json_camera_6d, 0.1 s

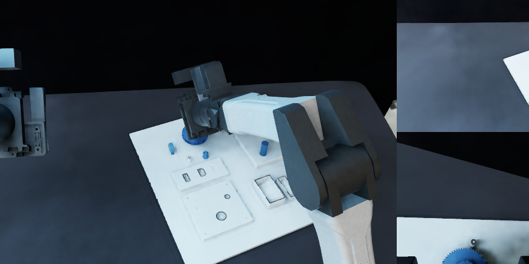R -5 -2 932, -32 -3 95, 90 -31 30, 30. L -289 28 649, -5 -4 100, 100 -5 5, 74. Camera 709, 1 -69 -72
{"right": {"position": [-0.005, -0.002, 0.932], "rotation": [-0.282, -0.951, -0.130, 0.904, -0.308, 0.297], "gripper": 0.030}, "left": {"position": [-0.289, 0.028, 0.649], "rotation": [-0.044, -0.998, -0.044, 0.998, -0.046, 0.052], "gripper": 0.074}}

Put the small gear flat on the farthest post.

{"right": {"position": [-0.005, -0.003, 0.932], "rotation": [-0.277, -0.952, -0.130, 0.906, -0.304, 0.295], "gripper": 0.000}, "left": {"position": [-0.289, 0.028, 0.649], "rotation": [-0.044, -0.998, -0.043, 0.998, -0.046, 0.053], "gripper": 0.074}}
